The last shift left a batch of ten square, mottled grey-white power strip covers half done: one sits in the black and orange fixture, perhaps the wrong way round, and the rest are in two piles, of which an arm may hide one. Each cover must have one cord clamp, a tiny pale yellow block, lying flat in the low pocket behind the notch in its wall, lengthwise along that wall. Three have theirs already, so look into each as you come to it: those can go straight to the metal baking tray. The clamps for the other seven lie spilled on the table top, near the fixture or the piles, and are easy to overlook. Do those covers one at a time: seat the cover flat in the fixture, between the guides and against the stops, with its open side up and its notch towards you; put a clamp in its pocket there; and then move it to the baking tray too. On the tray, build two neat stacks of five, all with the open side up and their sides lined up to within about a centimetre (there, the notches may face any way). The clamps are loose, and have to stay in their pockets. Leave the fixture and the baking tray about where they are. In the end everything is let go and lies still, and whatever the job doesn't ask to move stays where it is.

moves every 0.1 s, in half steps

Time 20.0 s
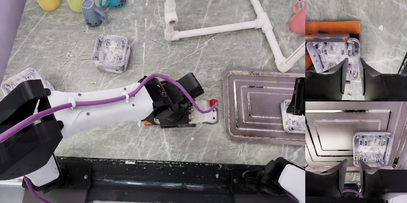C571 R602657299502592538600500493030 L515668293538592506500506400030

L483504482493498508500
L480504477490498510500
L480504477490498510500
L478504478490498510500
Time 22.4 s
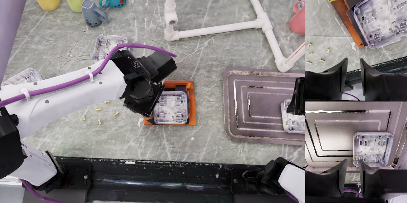C571 R602657299502592538600500493030 L488659298506599512592499461031

L423512506485398506500
L425510505485400506500
L428510506483400503500
L431510504482400501500
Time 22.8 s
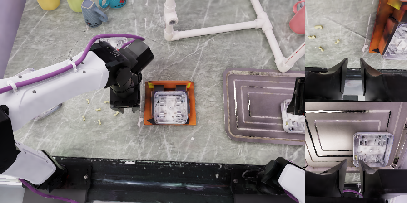C571 R602657299502592538600500493030 L476661301500600507600499509031

L432514501480402497500
L437514498481404495500
L448518497483416494500
L457524497487428493500
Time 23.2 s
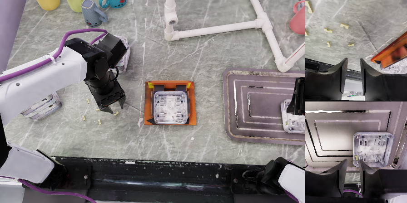C571 R602657299502592538600500493030 L466663302500600499585500553031

L475530496490448494500
L486532499494464494500
L497526504498478497500
L500524504501488497500
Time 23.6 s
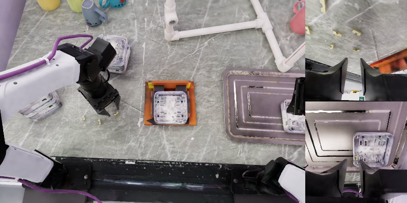C571 R602657299502592538600500493030 L463667302502600496575501567031

L501518502499492498500
L499514498
L498510497
L497510495
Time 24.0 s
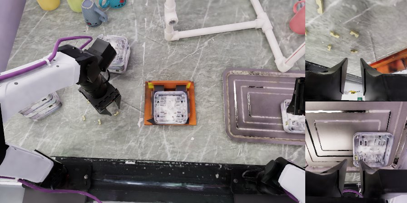C571 R602657299502592538600500493030 L463668303504600498573499568031

L495510496
L494510494
L494510494
L496508493
L498506497
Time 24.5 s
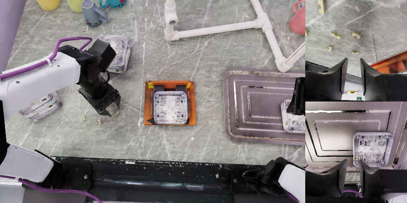C571 R602657299502592538600500493030 L463669302503600496573500569031

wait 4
L500502500
L501504502
L501510502
L502514503
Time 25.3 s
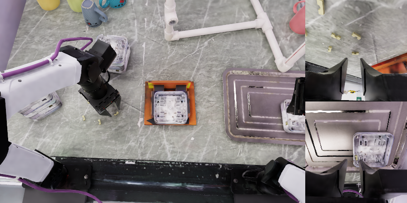C571 R602657299502592538600500493030 L463670302503600495572501569031

L502520503500498500500
L503522505
L503520505
L501516506
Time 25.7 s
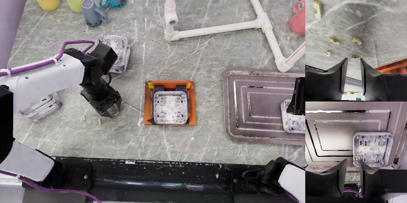C571 R602657299502592538600500493030 L463673302503600494572502569031

L501512506
L503508505
L502506503
L502502503
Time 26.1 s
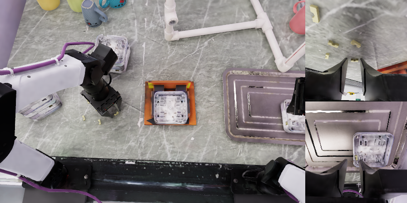C571 R602657299502592538600500493030 L463675302503600495572501570031

hold
hold
hold
L500500500500500500479
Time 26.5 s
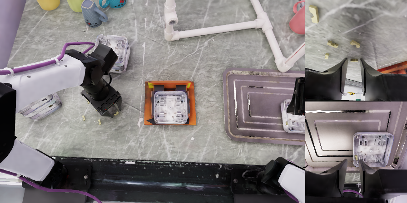C571 R602657299502592538600500493030 L463675303503600495572501570028

L500500500500500500479
L500500500500500500485
L500500500500500500494
L499500498500500500494
L499500498500500500494
L499500498500500500504
hold
L499496498
L499492498
L503474498500502500500
L510458497500504500500
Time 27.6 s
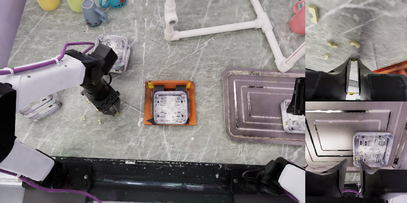C571 R602657299502592538600500493030 L463675303503600495572501570016

L535434497500514500500
L561412498502524499500
L608400497505544497500
L636404489503556498500
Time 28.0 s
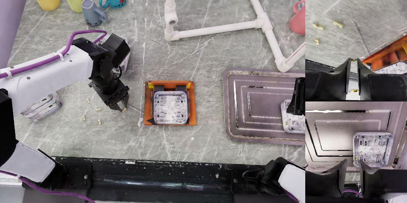C571 R602657299502592538600500493030 L474663304504600498580498560016

L657428477498568501500
L663454471494576506500
L653482470493576508500
L643496473495574507500
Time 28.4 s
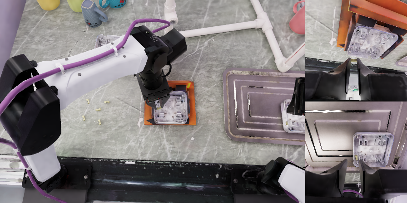C571 R602657299502592538600500493030 L503658303504600497596497527016

L608508476497560506500
L579516481497550506500
L537520484497532506500
L515520489497522504500
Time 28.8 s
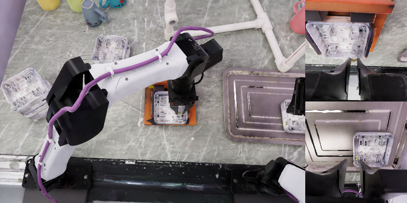C571 R602657299502592538600500493030 L517663300500600495600500505016

L501512493499512503500
L500508496500510500500
L502506495500508500500
L502506495500506500500
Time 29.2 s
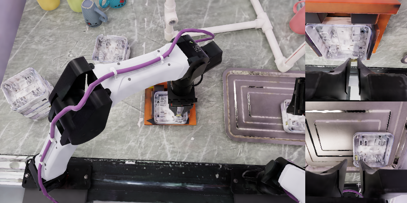C571 R602657299502592538600500493030 L516664300499600494600501503016

L503502496502506499500
L504502495
L503500496
L505498497502506499500
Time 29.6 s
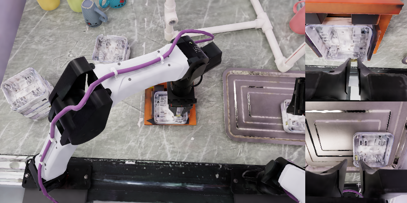C571 R602657299502592538600500493030 L516664300499600494600501503016

L504496500
L504498500
L503498501
L504496503
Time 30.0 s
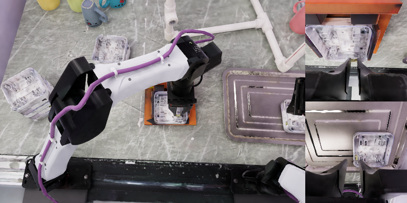C571 R602657299502592538600500493030 L516664300499600494600501501016

L504498503
L504496503
L504498503
L503498501
hold
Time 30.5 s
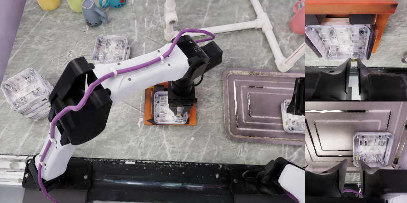C571 R602657299502592538600500493030 L517664300500600495600501501016

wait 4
L500502500
L500506500
L501510497
L502516495
L502520492
L501524490
L498522488
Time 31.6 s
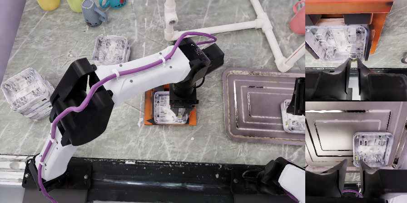C571 R602657299502592538600500493030 L518665299500600495600500500016

L496520489
L495514491
L496512493
L494510494
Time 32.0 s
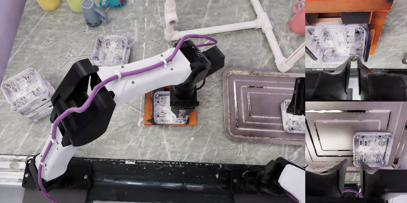C571 R602657299502592538600500493030 L518666299500600496600500499016

L493512495
L493510495
L493510495
L493510495
L496506497
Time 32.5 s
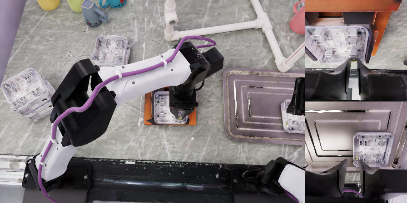C571 R602657299502592538600500493030 L517667298499600495600501500016

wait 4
L500500500
L501500497
L502502495
L501504493
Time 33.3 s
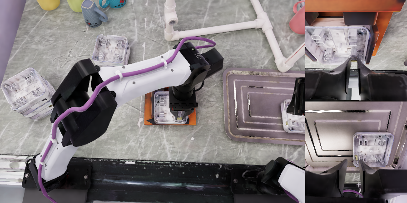C571 R602657299502592538600500493030 L517668298499600495600501501016

L501504490
L502504492
L502502495
L503500496
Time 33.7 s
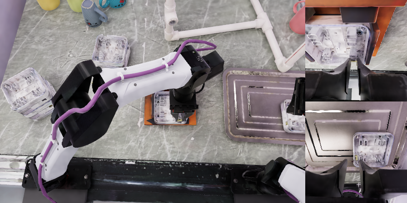C571 R602657299502592538600500493030 L518669297499600495600501501016

L501500497
hold
hold
hold
L499498498499500498514
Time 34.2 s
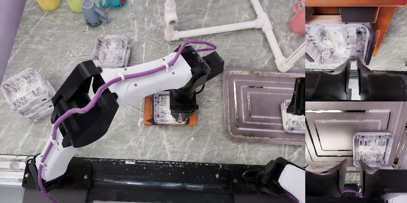C571 R602657299502592538600500493030 L518669297499600495600501501017

L499498498499500498505
hold
L503494501501500497495
L503494501
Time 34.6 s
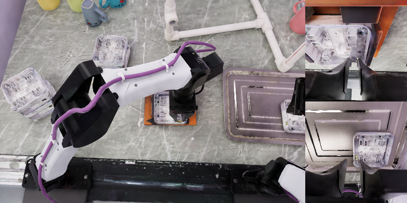C571 R602657299502592538600500493030 L517670296499600494600501501021

L503494501
L500494500
L500492500
L500492500
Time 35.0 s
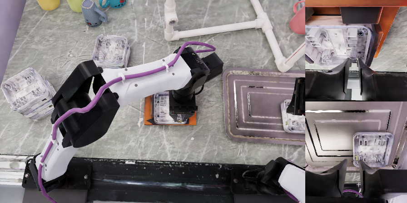C571 R602657299502592538600500493030 L517670296499600494600501501021

L500488504
L500486509
L501476513
L503466517
R481496499500492500500 L502446524501498497500
R465494499500482500500 L495432528
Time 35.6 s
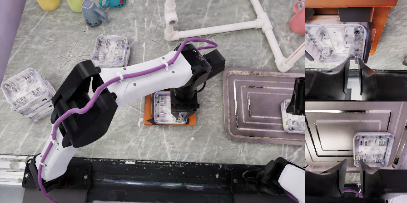C571 R601657300502592538600500495030 L519666298501600496600500501021

R423486493500462500500 L472422536502484499500
R391480485500448500500 L452420541502474503500
R352470477500428500500 L422418553505452504500
R331468473497418499500 L405414567509434504500
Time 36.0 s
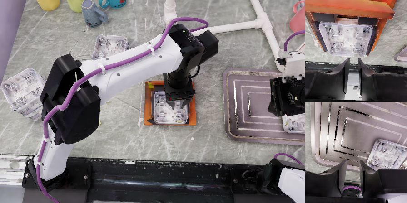C571 R582654300490592539596499527030 L513656305502600497599498515021

R321470467493414499500 L386422582513418507500
R321468467493416499500 L372436590513410511500
R327456477497420499500 L368460601511406515500
R325450490503422501500 L368476608510404517500
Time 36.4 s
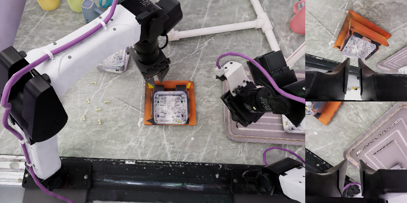C571 R553651293473593524569501573030 L496646320501600504583496555021

R327464493503424501500 L368492617508402518500
R327480493503424501500 L368494624507402521500
R332508498504424503500 L375496634508406518500
R330526503507422508500 L380506642505410520500
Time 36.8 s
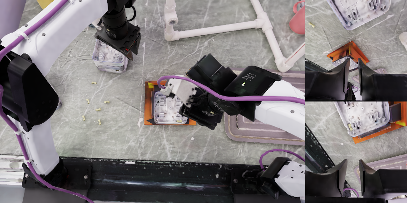C571 R528653290470595508533502594030 L477642340494599509548495588021

R351536508509432511500 L391530634500422521500
R367536512508442514500 L403540625497432520500
R401518516510460517500 L425546599507450512500
R427504520508474518500 L443546578517462506500
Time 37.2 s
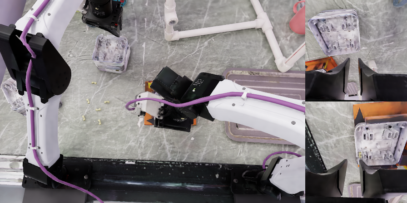C571 R513662289470595499507503600030 L464647360487599509517493598021

R449488519508484518500 L461540540512476505500
R461482517506490515500 L478524535510486506500
R468480513504494511500 L487496535513492502500
R472482511503494510500 L487492526509494504500
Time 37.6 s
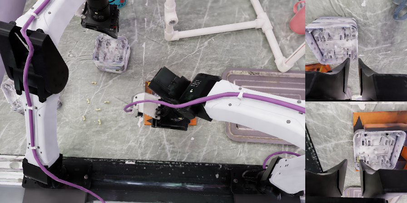C571 R511663290468595500503501600030 L462651363486599510511492599021

R471482509503496510500 L486498519506496506500
R471480509503496510500 L484500516503496505500
R475482509503496510500 L485500515503496505500
R484488504501498506500 L484504511503496505500
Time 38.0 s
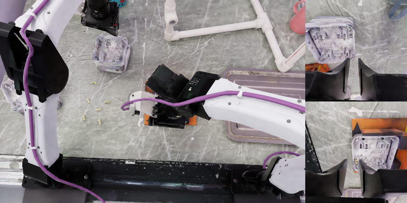C571 R508661291465593501502500600030 L462650364486598512510489599021

R494496501 L484508509501498506500
L487512505
L492512502
L498510501
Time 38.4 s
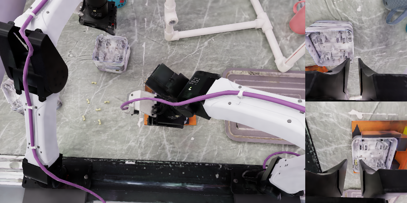C571 R507660291464593500501500600030 L460650365484598512509489599021

L502508499
L502504499
hold
hold
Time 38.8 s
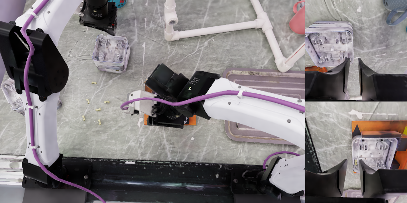C571 R507660291464593500501500600030 L460651365483598513509489599021

hold
hold
hold
hold
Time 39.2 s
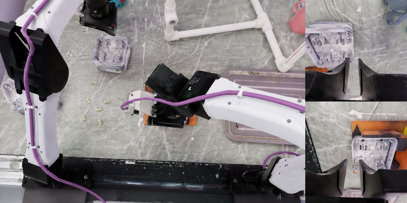C571 R507660291464593500501500600030 L460651365483598512509489599021

hold
L502496499
L502496499
R502504499 L502500499497500499509
R503506498 L502502499494500501509
